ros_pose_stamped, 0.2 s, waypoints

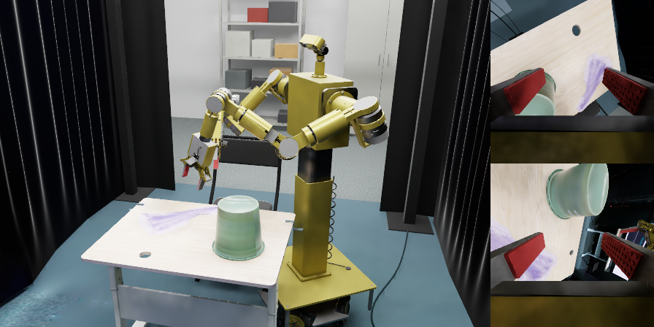R 486 -29 285, 27 67 -69, 23 65 72, 81. L 645 205 310, 21 -29 -93, 45 -82 36, 81. Camera 978 1745 959, -32 -88 -34, -94 34 0
right_pose: {position: {x: 0.4860, y: -0.0287, z: 0.2849}, orientation: {x: 0.164, y: 0.905, z: 0.385, w: 0.081}}
right_gripper: {position: 0.0807}
left_pose: {position: {x: 0.6451, y: 0.2049, z: 0.3101}, orientation: {x: 0.951, y: 0.248, z: 0.065, w: 0.172}}
left_gripper: {position: 0.0805}

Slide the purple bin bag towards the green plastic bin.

right_pose: {position: {x: 0.4855, y: -0.0293, z: 0.2813}, orientation: {x: 0.165, y: 0.905, z: 0.382, w: 0.082}}
right_gripper: {position: 0.0829}
left_pose: {position: {x: 0.6437, y: 0.2081, z: 0.3073}, orientation: {x: 0.950, y: 0.253, z: 0.061, w: 0.170}}
left_gripper: {position: 0.0826}
